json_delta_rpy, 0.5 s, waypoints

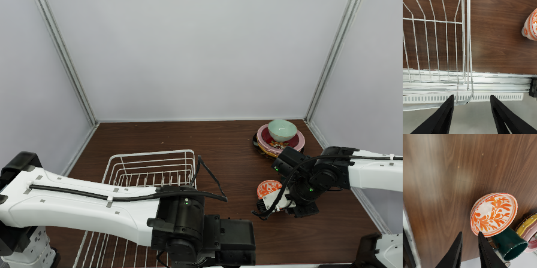R 172 -247 92, 25 4 -97, 95 17 25, 25. L 27 13 153, 31 -10 -95, 7 -99 13, 58. Camera -170 11 657, 77 0 -63, -1 -100 -1

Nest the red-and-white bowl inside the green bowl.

{"right": {"position": {"x": 8.5, "y": 3.3, "z": -35.1}, "rotation": {"roll": 0.0, "pitch": -0.8, "yaw": 0.3}, "grip": 0.28}, "left": {"position": {"x": 0.0, "y": 0.0, "z": 0.1}, "rotation": {"roll": -0.1, "pitch": 0.0, "yaw": 0.1}}}
